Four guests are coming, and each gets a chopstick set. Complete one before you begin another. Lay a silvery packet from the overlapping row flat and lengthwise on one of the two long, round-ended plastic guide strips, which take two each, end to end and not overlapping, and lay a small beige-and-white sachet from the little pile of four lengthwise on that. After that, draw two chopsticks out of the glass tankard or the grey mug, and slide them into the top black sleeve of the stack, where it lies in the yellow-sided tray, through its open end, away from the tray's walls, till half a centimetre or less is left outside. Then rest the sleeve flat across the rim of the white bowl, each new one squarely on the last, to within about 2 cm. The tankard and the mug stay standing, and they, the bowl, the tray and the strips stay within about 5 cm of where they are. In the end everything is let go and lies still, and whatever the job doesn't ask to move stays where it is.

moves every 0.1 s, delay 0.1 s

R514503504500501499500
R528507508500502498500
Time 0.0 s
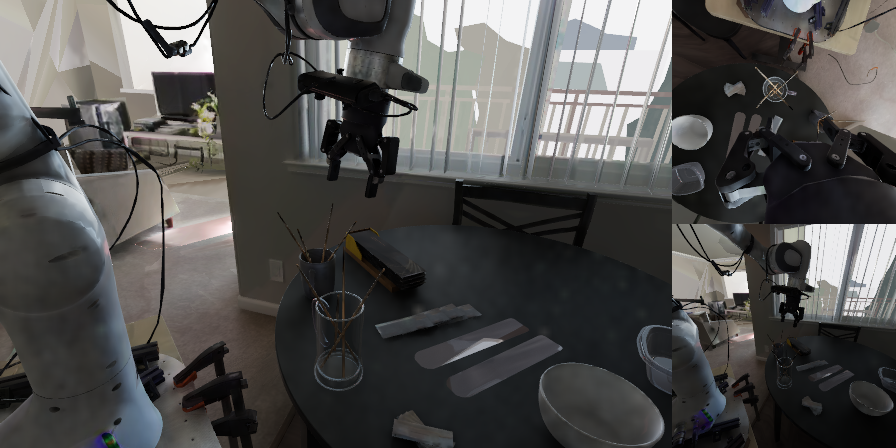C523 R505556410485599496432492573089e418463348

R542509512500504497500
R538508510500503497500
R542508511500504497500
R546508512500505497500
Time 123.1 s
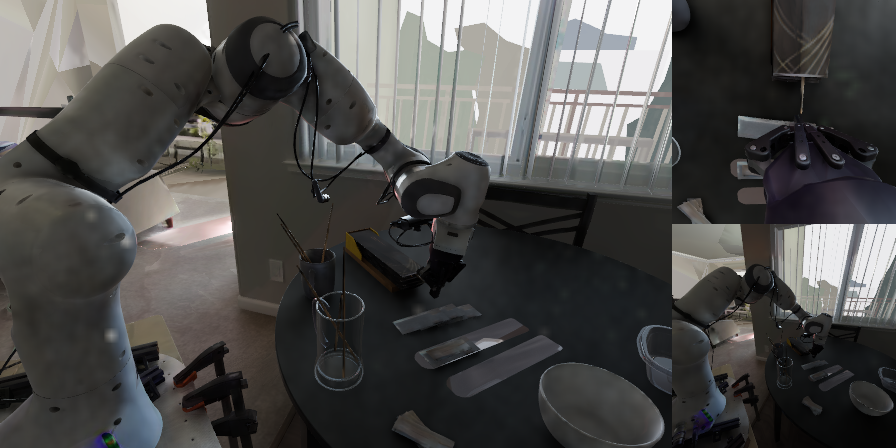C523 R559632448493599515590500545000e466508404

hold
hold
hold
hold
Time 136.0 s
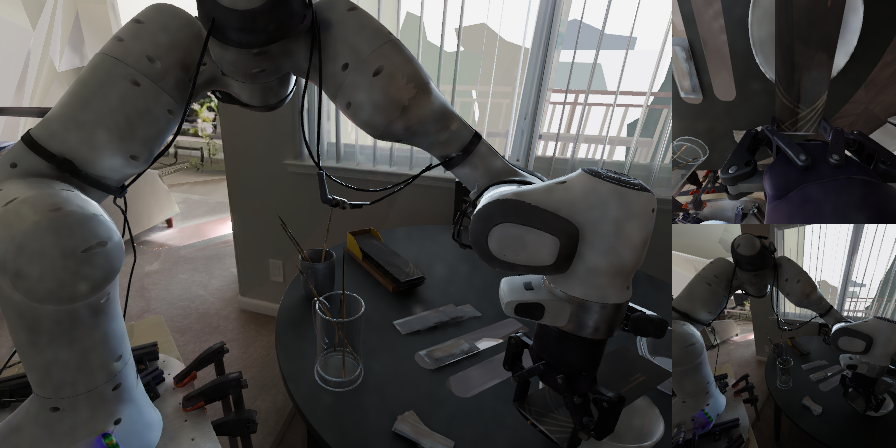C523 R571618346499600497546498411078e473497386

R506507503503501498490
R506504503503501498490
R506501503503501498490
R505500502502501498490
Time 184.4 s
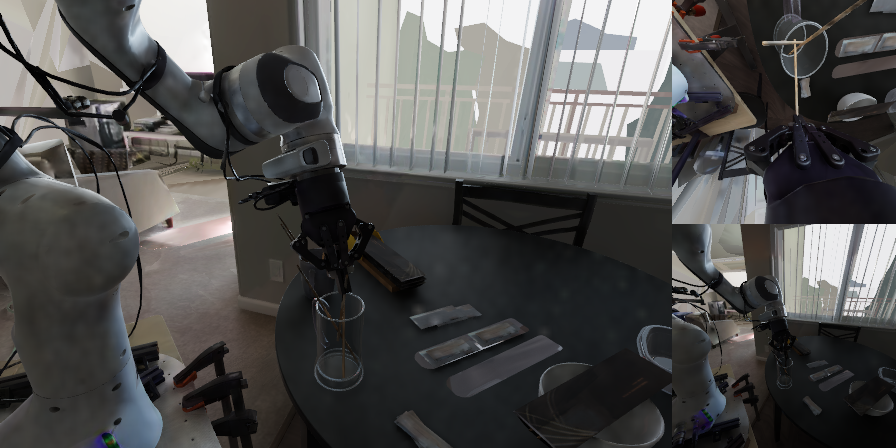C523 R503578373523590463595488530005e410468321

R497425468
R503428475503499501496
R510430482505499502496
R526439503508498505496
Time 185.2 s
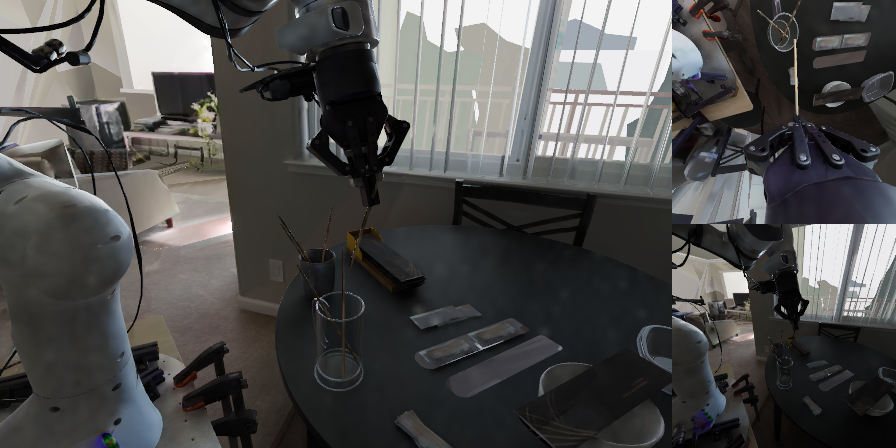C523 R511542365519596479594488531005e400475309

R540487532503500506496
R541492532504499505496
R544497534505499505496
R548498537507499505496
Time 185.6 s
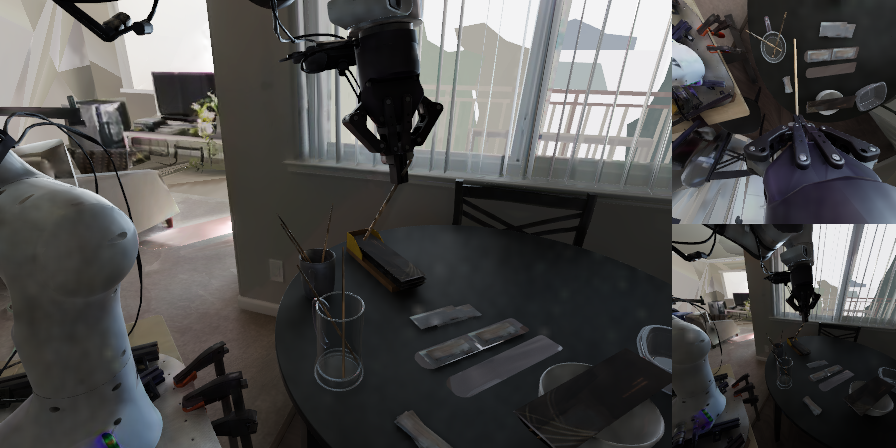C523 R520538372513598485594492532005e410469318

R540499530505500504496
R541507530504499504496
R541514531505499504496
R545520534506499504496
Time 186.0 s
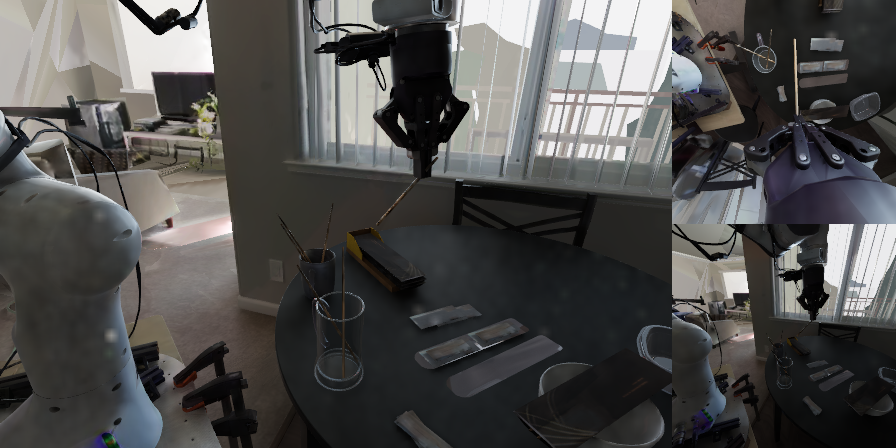C523 R529538379508599493594495533005e418466326

R538517527504499503496
R538521525504499502496
R537526526504499503496
R539531527506499503496
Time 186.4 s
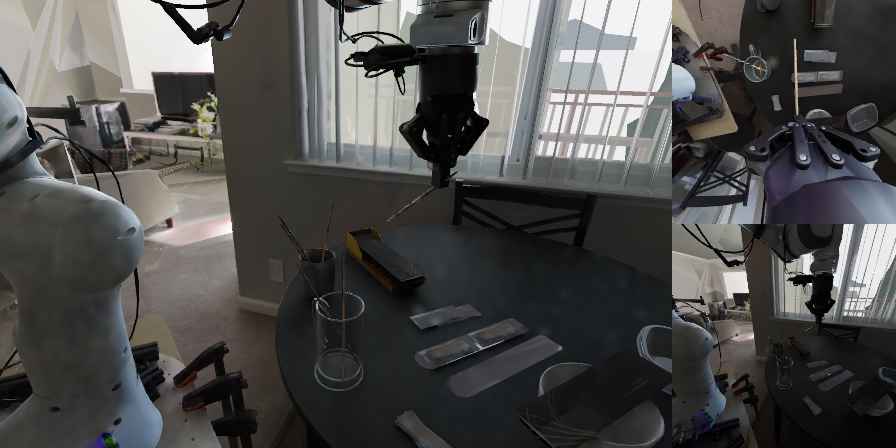C523 R537544386503600501594497535005e426464336

R533525521503500502496
R533529520503499502496
R533533522504499502496
R535538523505499503496
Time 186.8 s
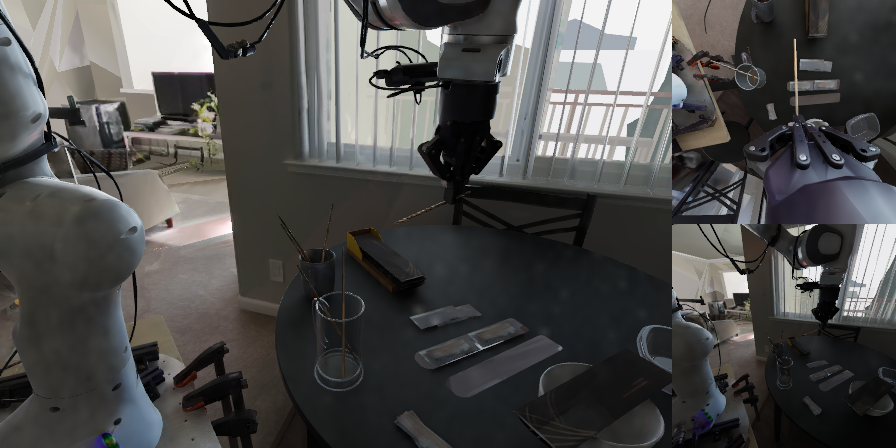C523 R543551390498600509593498536005e432464346

R531532517
R531535515502499502496
R532538516503499502496
R533543516505499502496
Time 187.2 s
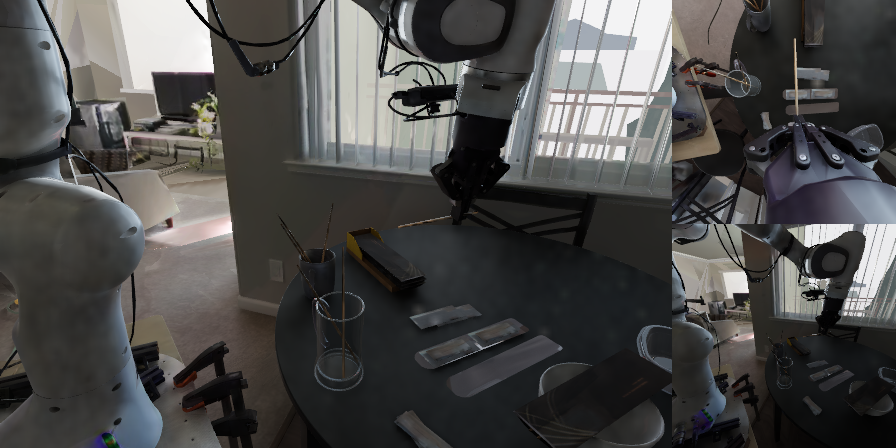C523 R549560395494598517593499538005e439466357

R529537511
R529541511502499502496
R528543514504499503496
R529548516506499504496
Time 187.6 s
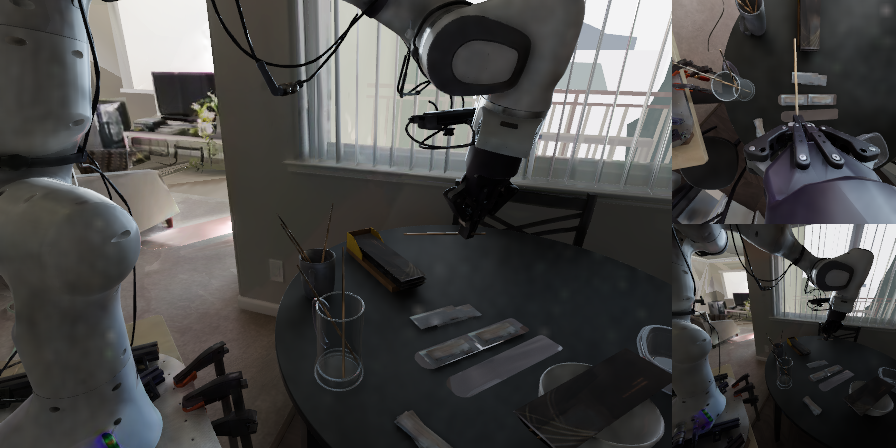C523 R554569398491597524592499539005e446470367

R524541512503499503496
R523543512503499504496
R523545515505498505496
R524548517507498506496
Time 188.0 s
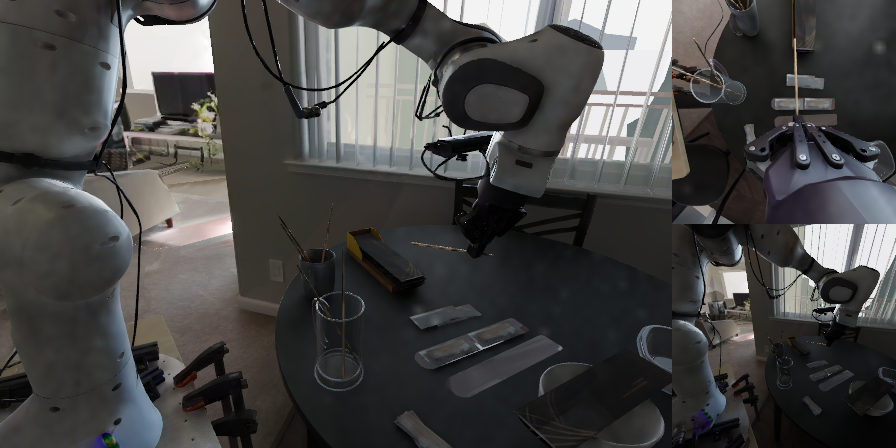C523 R560580401489595530592498540005e454475374

R520541513504499506496
R520545512504499506496
R520547515506498506496
R521551518508498506496
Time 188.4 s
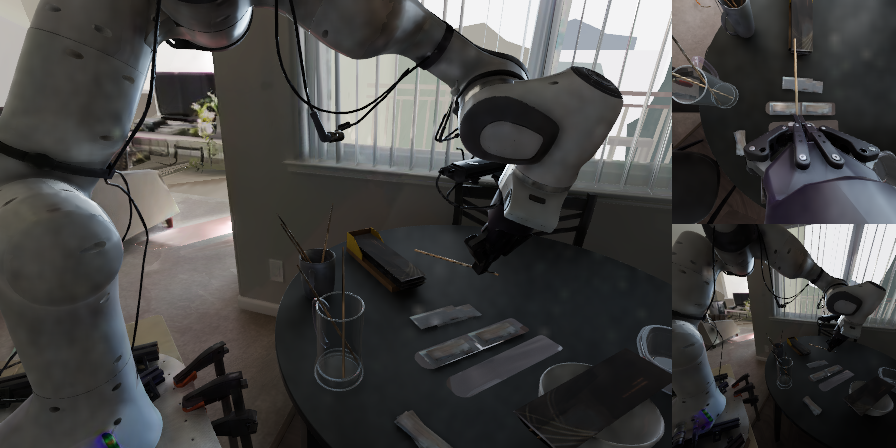C523 R564589404486592536591498541005e462482377

R518544514506499506496
R518547514506499506496
R518549516506499506496
R518552519508498507496
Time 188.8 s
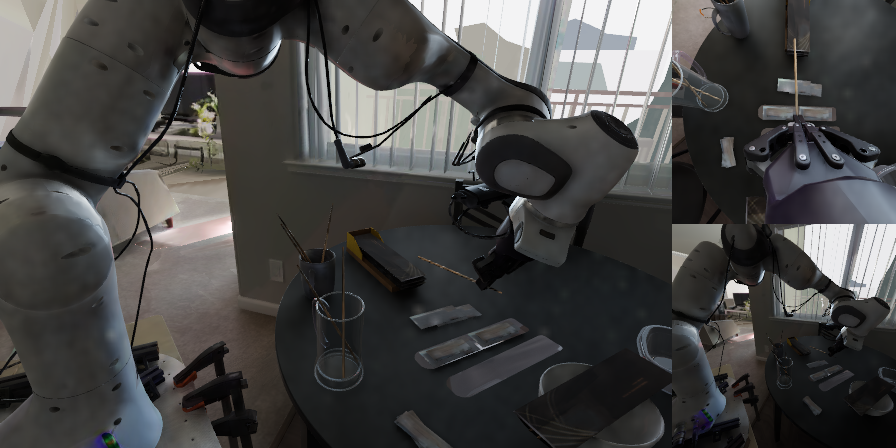C523 R568599407482589543590498543005e471490379

R515545515506498506496
R513545515506499506496
R510541515505499506496
R508538516505499505496
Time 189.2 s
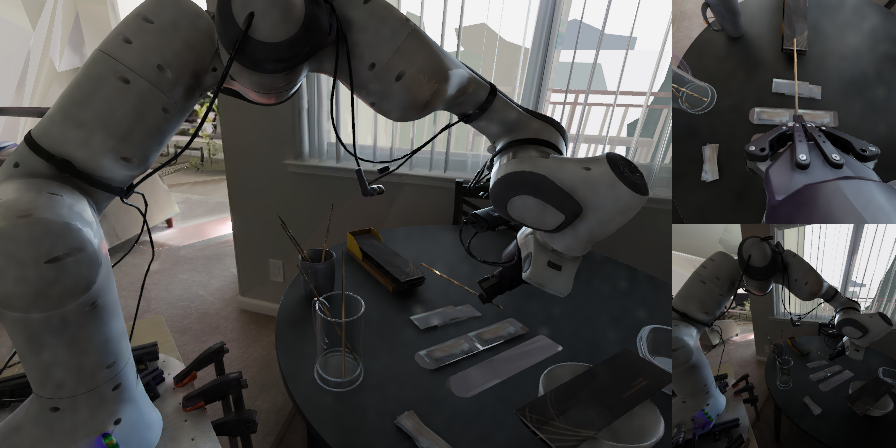C523 R572609410478585548590498544005e478499379

R506536515505499505496
R505533513504500505496
R503528511503500505496
R501525510502500504496
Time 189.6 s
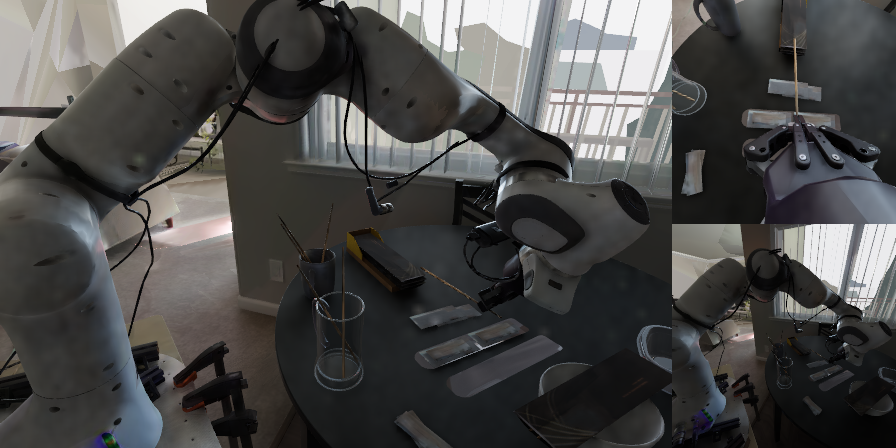C523 R573616413476582551589497545005e482505379

R499522510501500504496
R498522511501501504496
R497522511501501504496
R497523510501501504496
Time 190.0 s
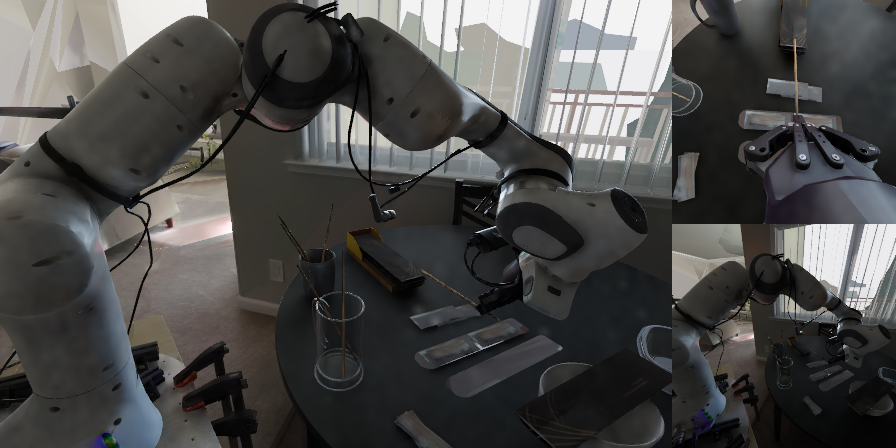C523 R574618415475582552589497546005e484507379

R497522509500501503496
R498520507500501503496
R499518506500502503496
R500517505500502503496
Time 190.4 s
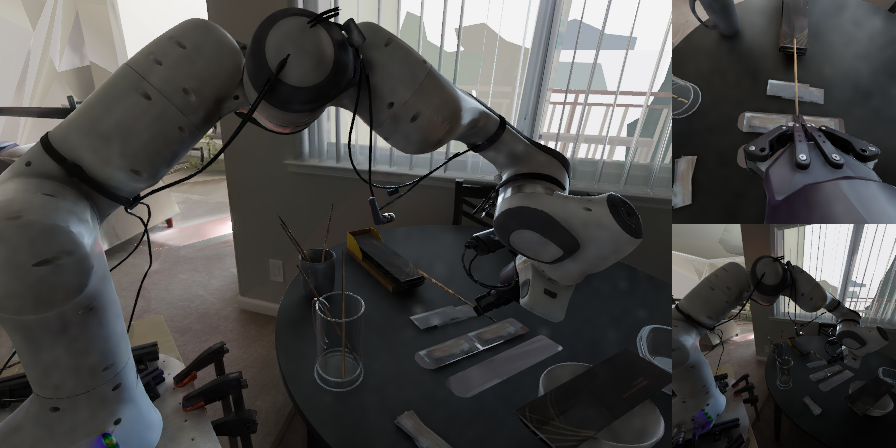C523 R573620416474581552589498546005e484508379

R500517505500502502496
R500517505500502503496
R500516504
R502512502
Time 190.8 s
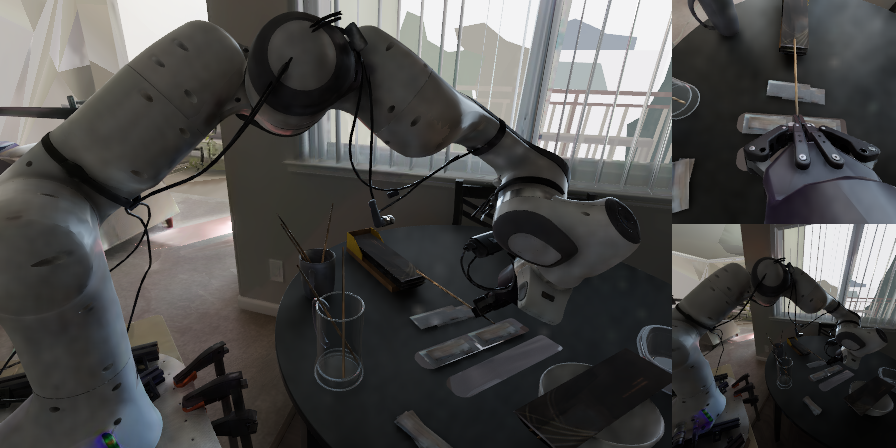C523 R572622417474581553589499546005e485509379

R503506501
R503500501
R502497501
R500496501
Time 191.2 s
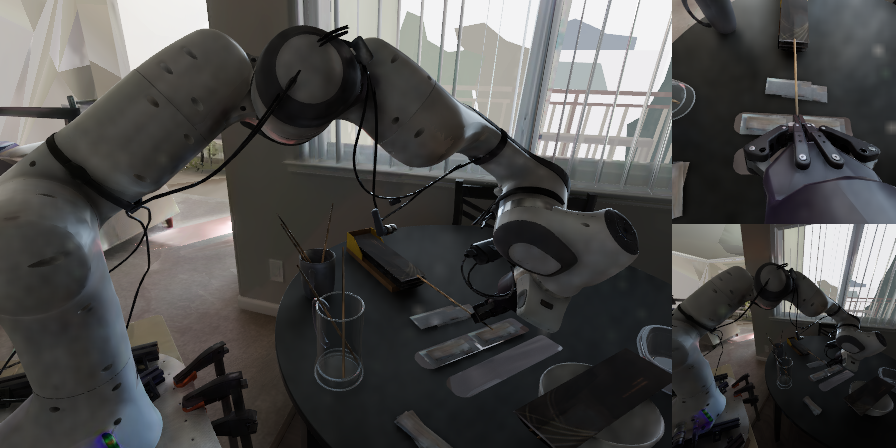C523 R573625417473580553589500545005e486512379

R498497500
R497498499
R497499499
R497499499
R497499499
R497499499
R497499499
R497499499
R497499499
R497498499
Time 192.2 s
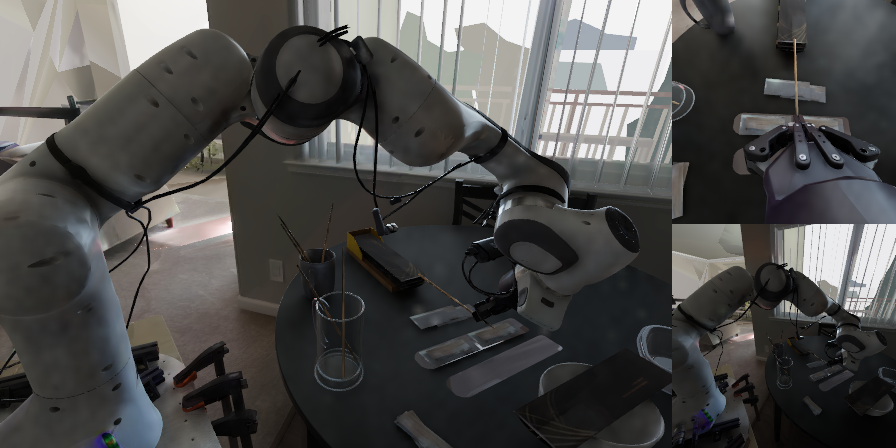C523 R573624417473580553590500545005e486512379

R498498500
hold
hold
hold
